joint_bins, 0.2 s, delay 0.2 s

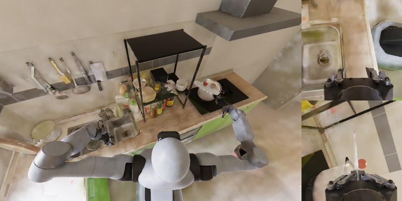R joints -31 13 -2 69 7 27 -17, 655 -563 274, 95 27 -18, 24 -24 94, 6. L joints 55 44 16 -117 -54 -10 43, 258 399 140, 9 -33 -94, -97 -26 0, 54. Camera -120 68 1167, 63 0 -78, -2 -100 -1

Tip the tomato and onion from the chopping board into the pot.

133 130 129 126 133 126 116 0 128 128 128 128 128 128 128 155
